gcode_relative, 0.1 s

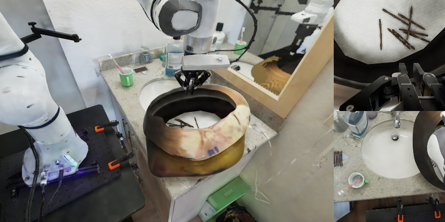R 485 -108 180, 0 0 -100, -91 42 0, 16. Camera 128 -498 565, 40 60 -69, 85 -52 3

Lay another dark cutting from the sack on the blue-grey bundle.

G91 G1 X0.2 Y-2.3 Z-4.8 A0.0 B0.0 C0.0 S15.4
